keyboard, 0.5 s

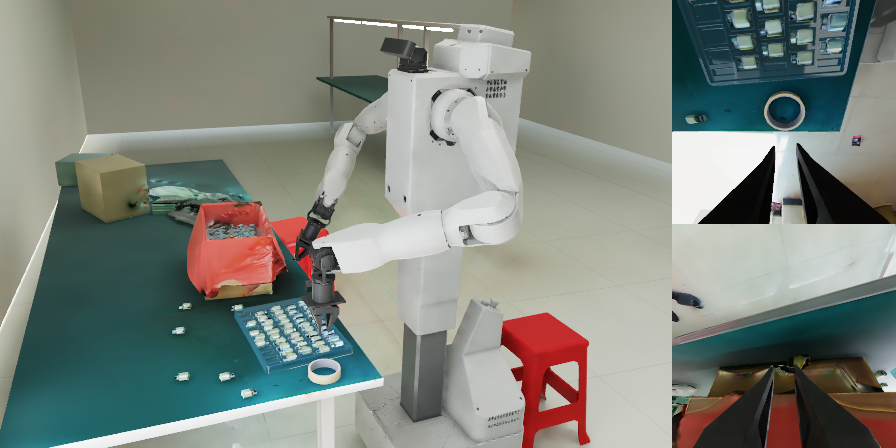R -141 887 2075, -45 89 -2, 2 -1 -100, 24. L -33 813 1412, 0 100 -1, 94 0 34, 23. Camera 951, 0 34 94, 100 0 0

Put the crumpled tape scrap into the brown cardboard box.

R> d2 r43 w2 k1 e11 l10 x11 L> w1
